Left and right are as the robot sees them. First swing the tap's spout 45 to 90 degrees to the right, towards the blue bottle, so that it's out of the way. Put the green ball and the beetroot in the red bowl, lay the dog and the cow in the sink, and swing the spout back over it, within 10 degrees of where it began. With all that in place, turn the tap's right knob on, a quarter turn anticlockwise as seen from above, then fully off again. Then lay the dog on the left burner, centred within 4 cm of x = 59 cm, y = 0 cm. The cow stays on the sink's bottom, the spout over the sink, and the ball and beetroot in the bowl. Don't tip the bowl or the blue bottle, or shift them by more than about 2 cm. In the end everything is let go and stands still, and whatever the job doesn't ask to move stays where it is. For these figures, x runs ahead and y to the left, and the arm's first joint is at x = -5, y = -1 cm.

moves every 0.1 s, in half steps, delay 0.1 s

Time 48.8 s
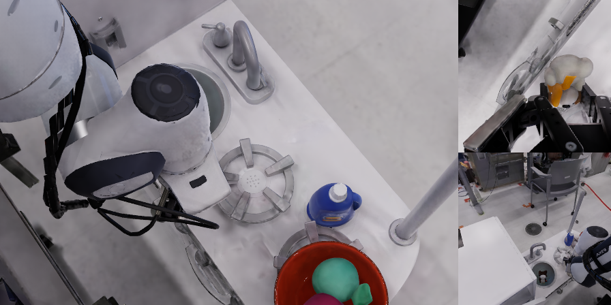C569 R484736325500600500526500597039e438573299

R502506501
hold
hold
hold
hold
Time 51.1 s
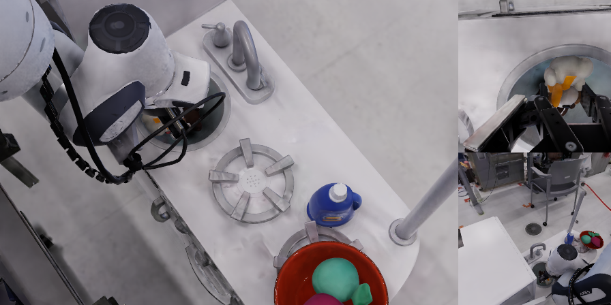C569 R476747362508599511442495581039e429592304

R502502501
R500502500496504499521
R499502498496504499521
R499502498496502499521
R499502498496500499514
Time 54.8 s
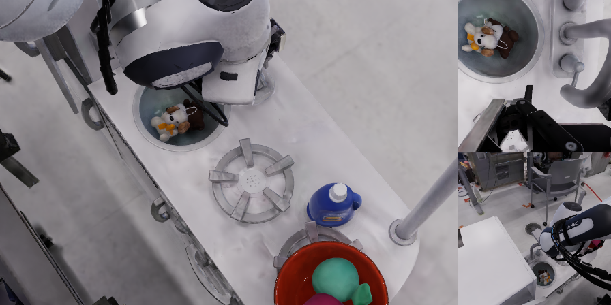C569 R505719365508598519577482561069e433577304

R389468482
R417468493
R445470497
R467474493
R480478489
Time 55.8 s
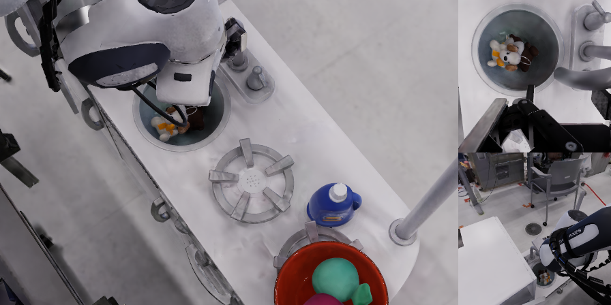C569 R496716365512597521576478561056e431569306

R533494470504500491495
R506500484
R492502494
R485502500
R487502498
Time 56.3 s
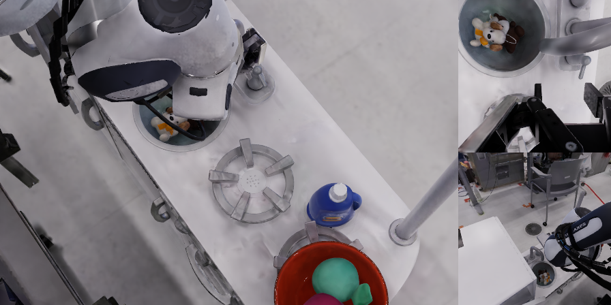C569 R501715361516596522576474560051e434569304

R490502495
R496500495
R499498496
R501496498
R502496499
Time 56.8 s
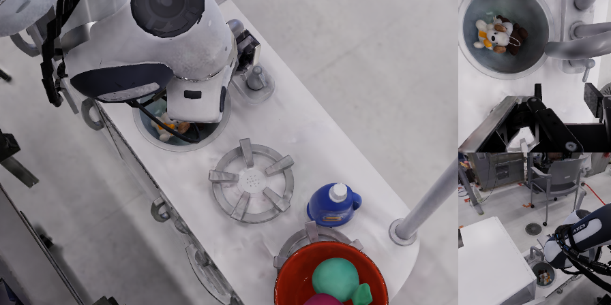C569 R500716361516596522575473561051e434569304

hold
hold
hold
hold
hold
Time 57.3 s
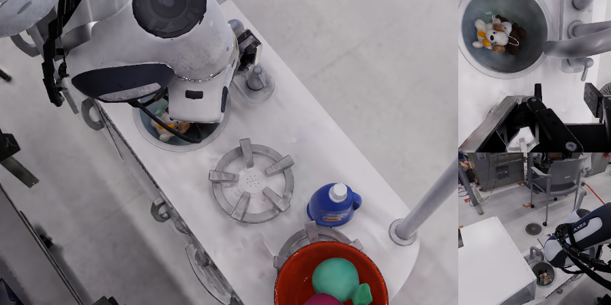C569 R500716361516596523575473560051e434569304

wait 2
R507534510495498510500
R517568522490498522500
R529588529486498525500
R542598536485500521500
R534582532490500509500
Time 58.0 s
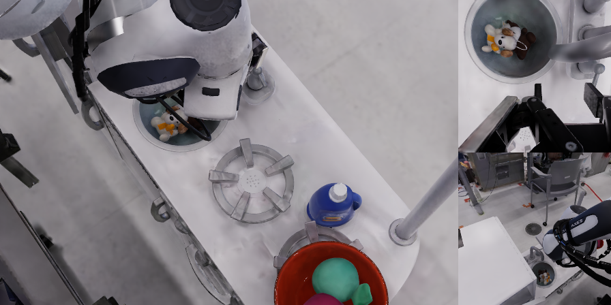C569 R501721362502598518577487562051e434575303

R522564527492500500500
R513564523494500495500
R512570519494500495500
R511558516
R510546512
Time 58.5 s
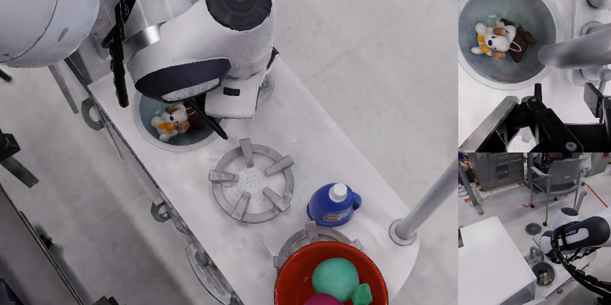C569 R503729364500599517577490562051e433588301

R519532507493500492500
R528522502492500488500
R533516505490500486500
R529516508490500486500
R523518516492500486500
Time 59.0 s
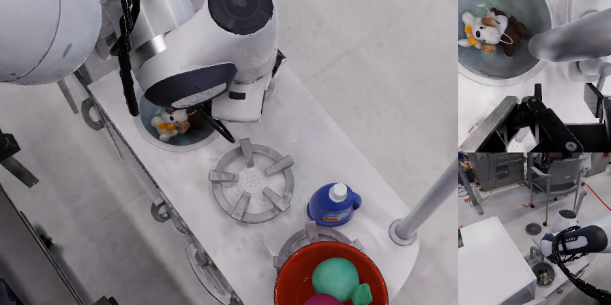C569 R507732364504599515577487562051e432595300

R518520520493498483500
R517522524500498479500
R519524528507496473500
R515524529519496472500
R507522531528496473500
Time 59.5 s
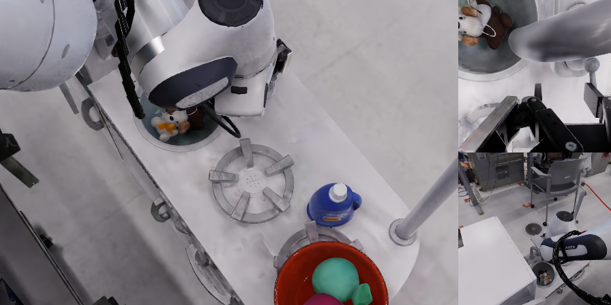C569 R511733366513598516575480564051e431599299

R499520519520496484500
R493516510510494493500
R493510506504494499500
R496506507
R498506507
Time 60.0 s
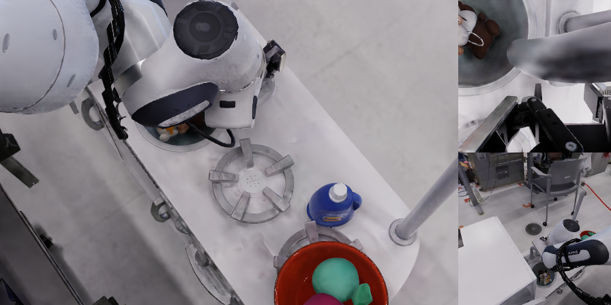C569 R511735368519595525573469561051e431601297

R500506506
R500504506
R500504506
R500486506509500508500
R498468507518504518500
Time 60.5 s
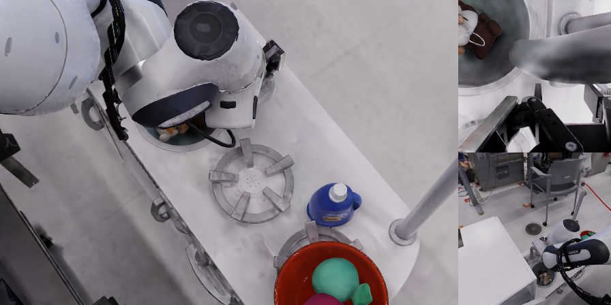C569 R511735369519595526572469562051e432601297

R499468504517504516500
R498472501510502512500
R491484498502500508500
R480496497
R476504497
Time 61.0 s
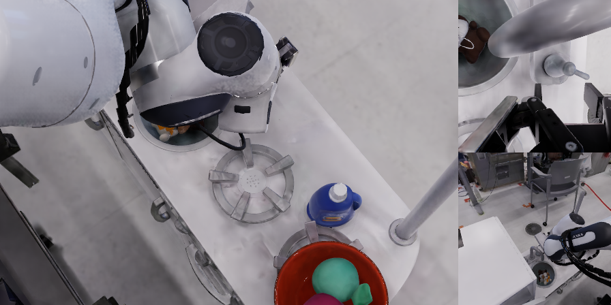C569 R513730370514593534575467558051e436598294

R479506494
R486502494
R493498496
R498496499
hold
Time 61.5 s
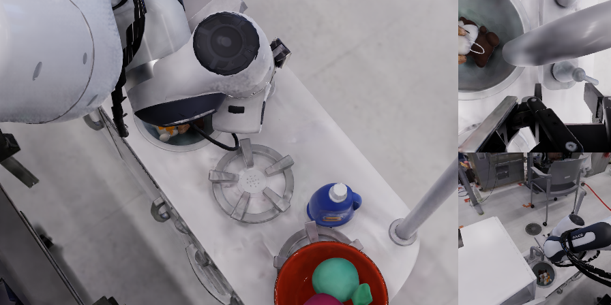C569 R510731370512594533575470559051e437596294

hold
hold
R501504498
hold
hold
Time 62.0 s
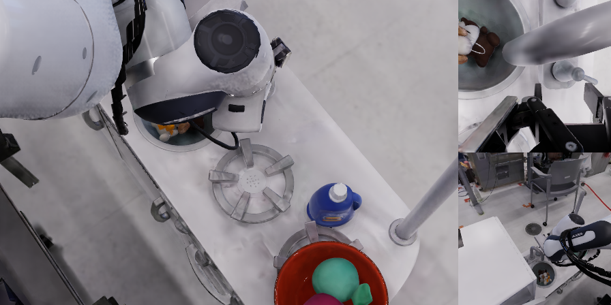C569 R510731369512594532575470559051e436595295

hold
hold
R505498490475488486500
R510494478450474473500
R508492485455478474500
R503490503472486481500
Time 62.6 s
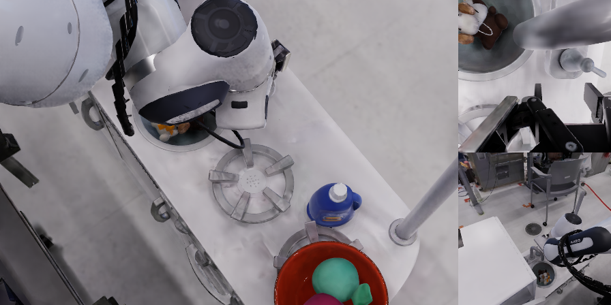C569 R512731366517597518567475570051e433595298

R500516508489496491500
R508544493495500497500
R514544490
R515538496
R515526508507490488500
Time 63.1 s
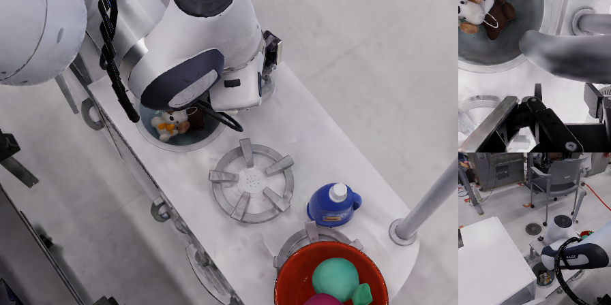C569 R511733366519597512564478574051e429598301

R516516518511478480500
R512510521512480484500
R507510517509486489500
R505508511507492494500
R505506511507496496500
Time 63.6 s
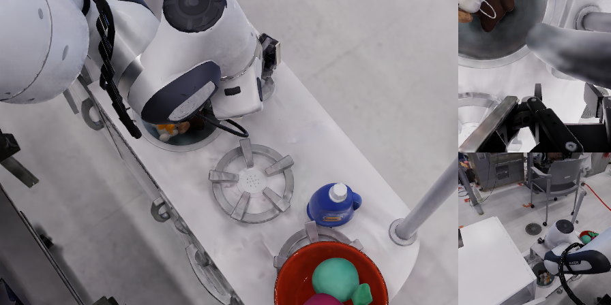C569 R512734367524596515556473578051e429601299

R505506511507496496500
R505506511507496496500
R504506507505498496500
R503506503
R498494507517516514500
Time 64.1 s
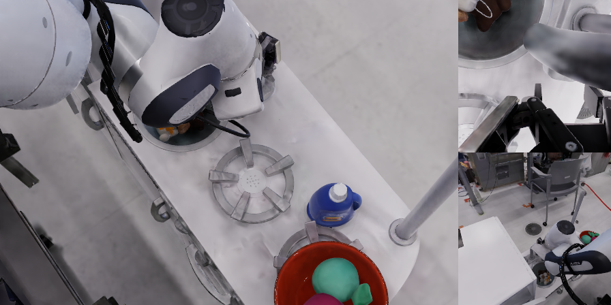C569 R513734368526595518554470579051e431602297

R492482509529530529500
R492474509533538536500
R493464506533536536500
R490468507520524525500
R475478507509512518500
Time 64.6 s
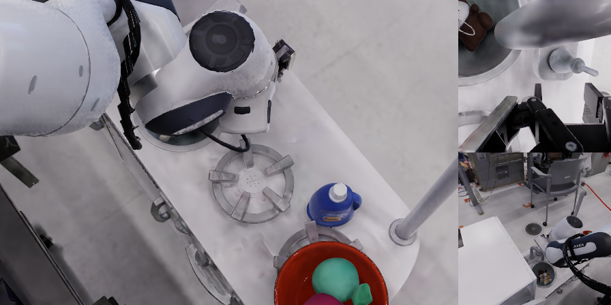C569 R515733368518593531571466562051e435601293

R465488508501504512500
R459494510499502511500
R464496506496500509500
R470494503496500507500
R471496500496498507500
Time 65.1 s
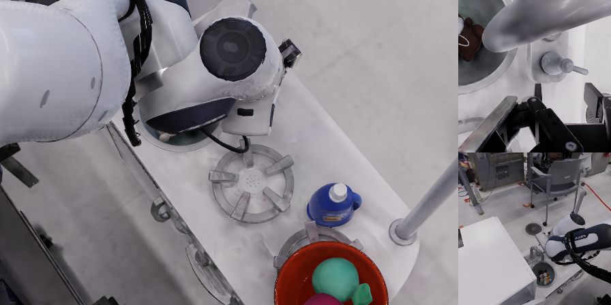C569 R515731370515593535575466557051e437599292

R471502492495498506500
R475512484493498506500
R477518480493500506500
R487518483
R493512490
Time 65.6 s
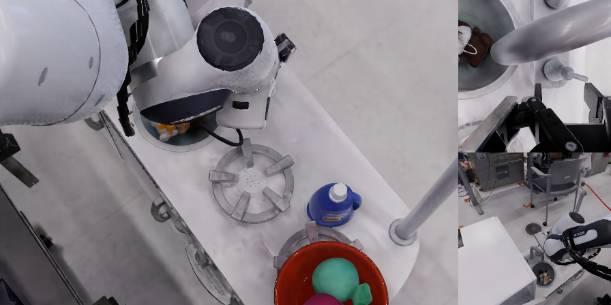C569 R511730370513593533575469558051e438595293

R499506498
R501500504
R502498506
R504498507
R504500505
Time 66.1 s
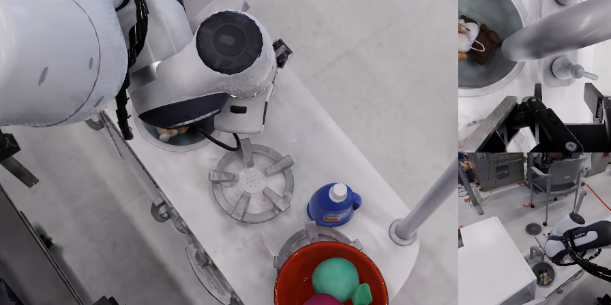C569 R511731369512594532575470559051e438595293

R503500503
R505500503
R505502503
R503502503
R502502501
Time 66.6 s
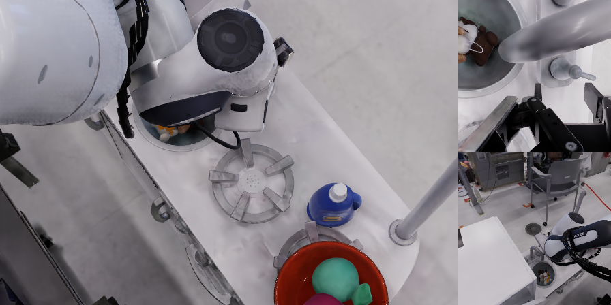C569 R511730369512594532576470558051e438595294

R500504500
R500506500
R500506500
R500504500
hold
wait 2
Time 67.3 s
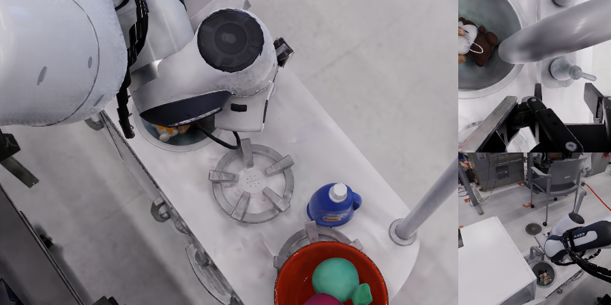C569 R511731369512594532576470558051e437596293

hold
hold
R488496516512482497500
R477492534522466496500
R472488539526460497500
R477486534526460497500
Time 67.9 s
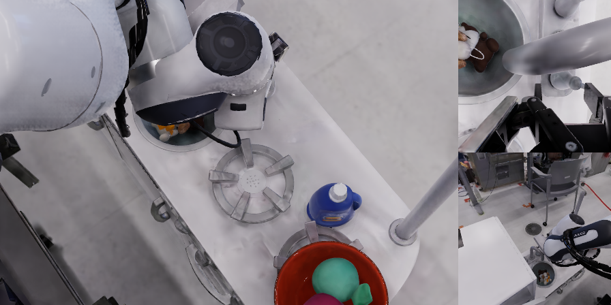C569 R508730373508592539569466564051e438597292

R491486519518472497500
R495488512512482497500
R495490510507490496500
R493492512505492496500
R493502512503492497500
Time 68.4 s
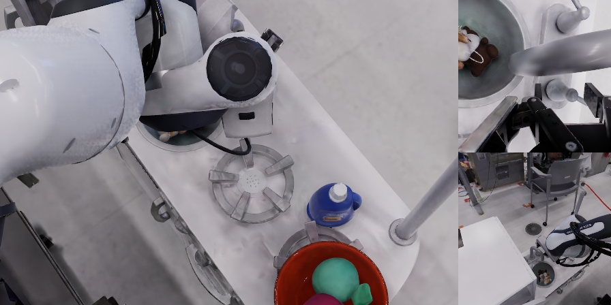C569 R507730375505589546563462567051e441598288

R496514509503494497500
R500518506
R501522504
R500514506
R498508509
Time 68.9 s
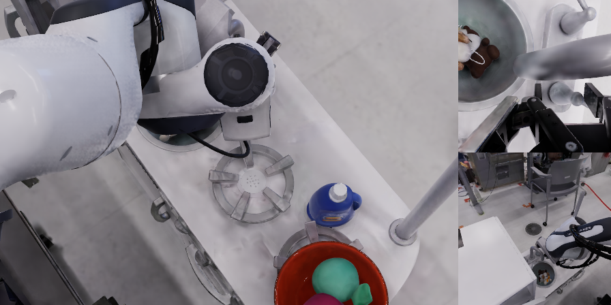C569 R507732375505588547562461568051e440601288

R498506507499502502500
R499512496497510505500
R497516490495512506500
R495518491495514506500
R493516492493514506500
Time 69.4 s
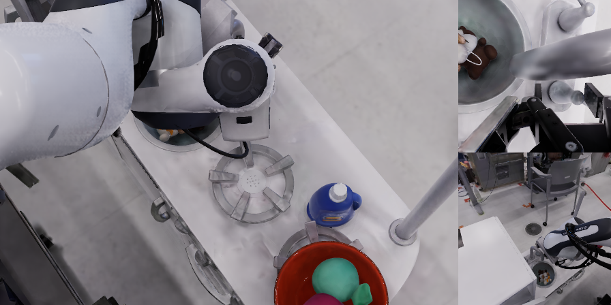C569 R508733375507588546565461565051e437602290

R494518487493516506500
R497518484492522509500
R501516481492528509500
R504516478490534509500
R504514478490536509500
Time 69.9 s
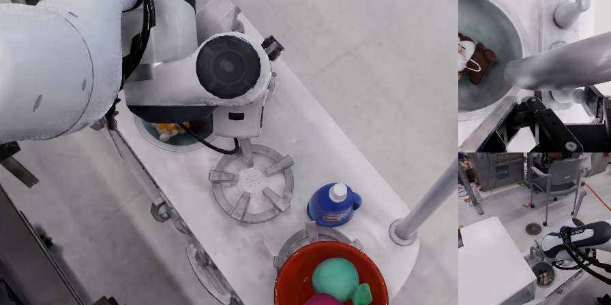C569 R508734375509590543573465558051e434603293

R503514476490534509500
R503512474492530507500
R505508476493520506500
R508504477495512504500
R508500479497506503500
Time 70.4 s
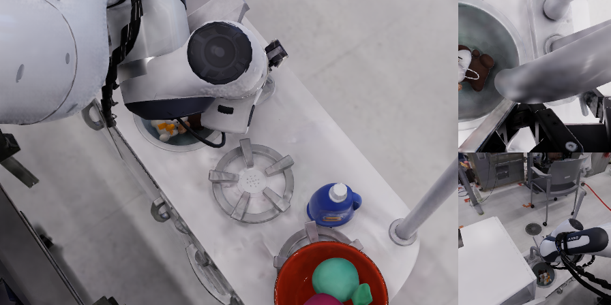C569 R509734373513592537583469547051e432603295

R510496485499502502500
R507496488
R505496490
R504496491
R504496491
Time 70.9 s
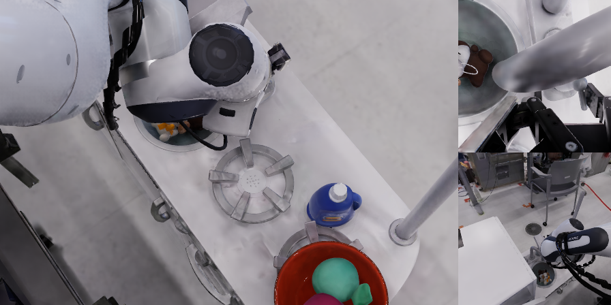C569 R510734372513592537583469547051e432603295

R506502484487502498500
R508506477475502493500
R503508474471504492500
R494508481471504494500
R485504484483506499500
R481502476493506504500
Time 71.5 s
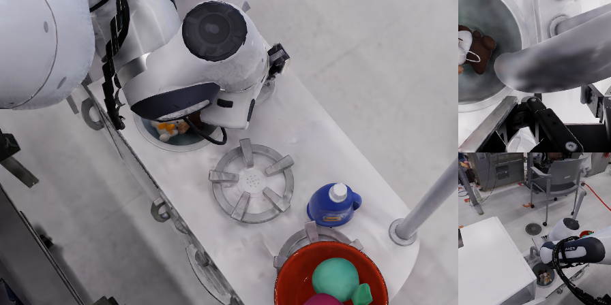C569 R510735370517595525582472550051e429603298

R484502475497506505500
R486500479500504506500
R486500479498504507500e518468503
R486500481498502507500
R486502481497502505500
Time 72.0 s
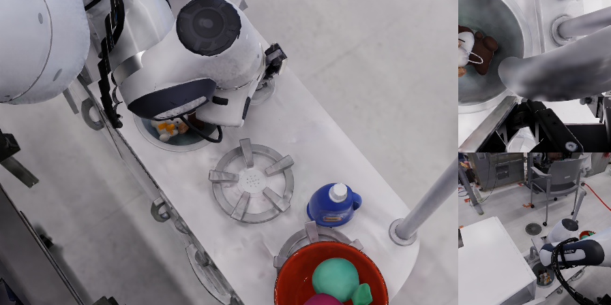C569 R510735369517595525583473549051e429602299

R486502481497502505500
R495476489495500504500
R505450494493494504500
R498430494491488505500
R487420491489484505500
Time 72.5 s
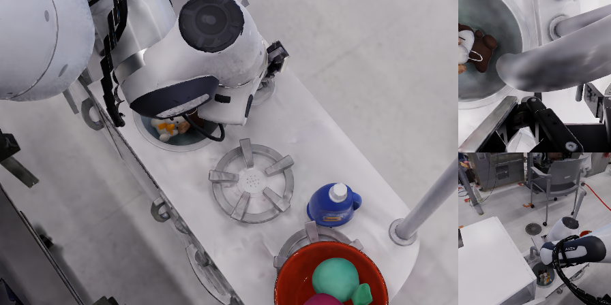C569 R511731370517595525582472550051e431597299

R479440485490486507500
R474462481490488507500
R473484479492492507500
R477496480493494506500
R480500483495496504500
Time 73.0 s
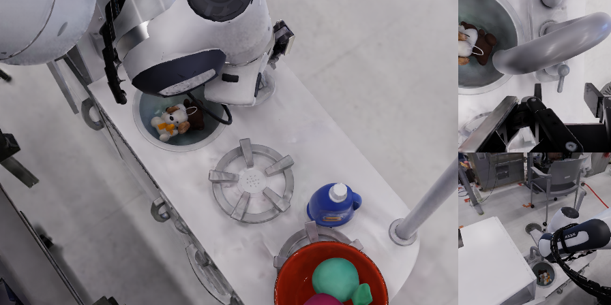C569 R511723370515596523580475555051e433587302

R485500486497496503500
R491496490
R496494495
R499494498
hold
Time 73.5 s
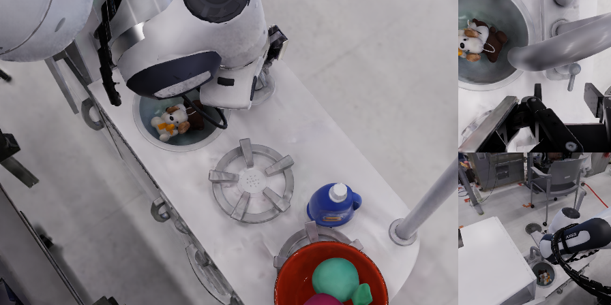C569 R508724368513597521579477557051e433585302

hold
R504502501
R504504501
R504504501
R504504501
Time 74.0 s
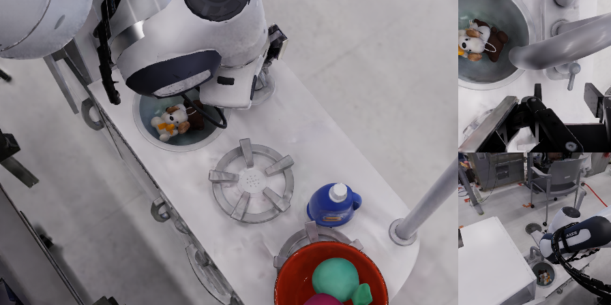C569 R508723368512597521579478557051e433584303

R503502503
R503502503
R503502503
R503502503
R503502503
R503502503
R503502503
R503502503
R503502503
R502504501
R502504501
hold
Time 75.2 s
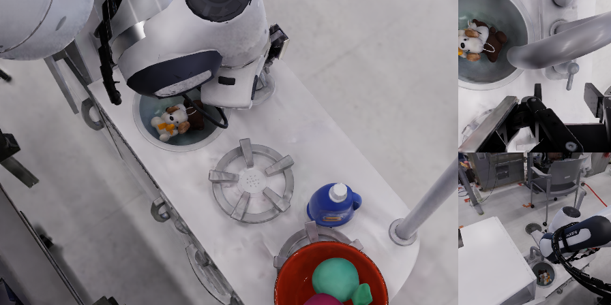C569 R508723368513597521579477556051e433584302

hold
hold
hold
hold
hold
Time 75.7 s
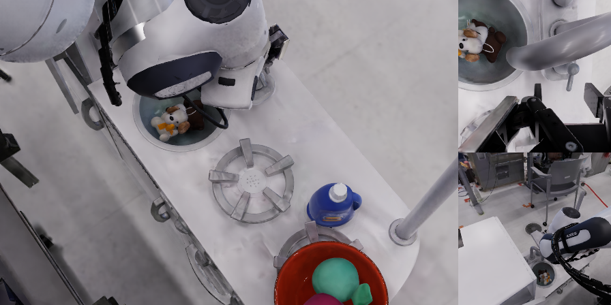C569 R509723368513597521579477556051e433584302

R458496469496488499500
R417492437493478498500
R372488404489458497500
R341476382485444498500
R349468388479418498500
R368462399474400497500
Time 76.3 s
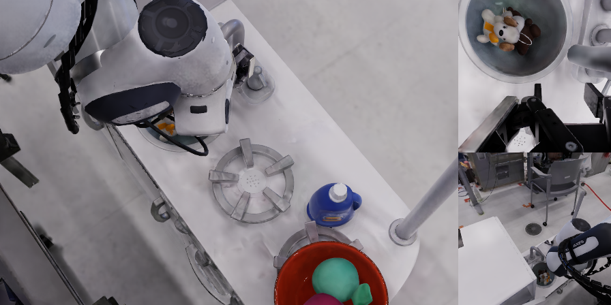C569 R493727357514597520561476576051e435577302

R412468426474388497500
R448476449474386497500
R466492475476388497500
R472508491474390497500
R467532516476396497511
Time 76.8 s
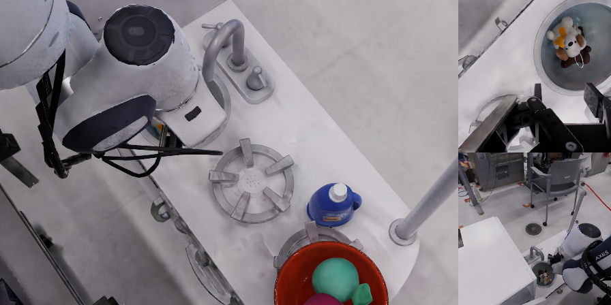C569 R483727351506599514495487599051e438571300

R464552542477400498511
R466564556483428499508
R470570561487454498500
R483554540491476498500
R495534520493488498500
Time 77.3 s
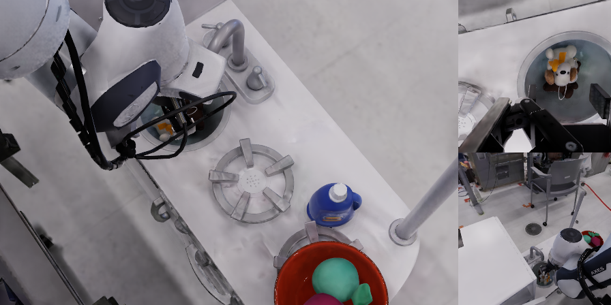C569 R477735361502600508454494589062e435578302

R507516502494494500500
R510506493494496500500
R507500490494496500500
R503500489494496500500
R499502488494498502500
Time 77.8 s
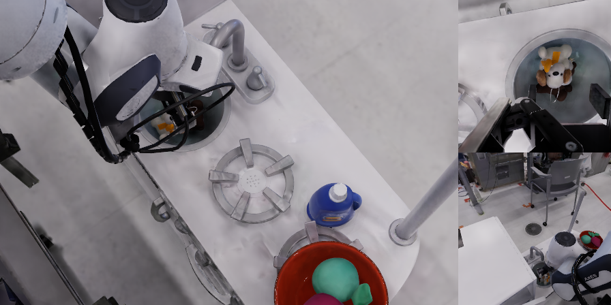C569 R478737362503600508452495588062e433582303

R499500490
R498500494
hold
hold
hold
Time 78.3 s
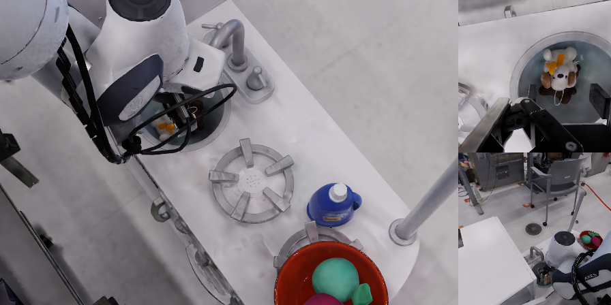C569 R478737361502600506452496587062e433582303

hold
hold
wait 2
R501556504
R500614508
R503610510
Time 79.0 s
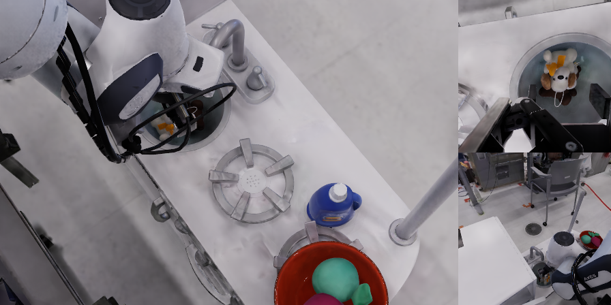C569 R477740360501600504451497587062e432586302

R503588512
R505554511505500496500
R510524514
R510508514
R509504510
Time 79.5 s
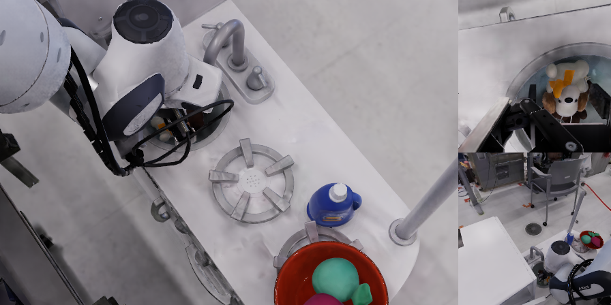C569 R477751361502600505451497587062e429598300

R504504505502500499460
R500506500500500500460
R497506497500500500460
R497504497500500500460
R497502497500500500460
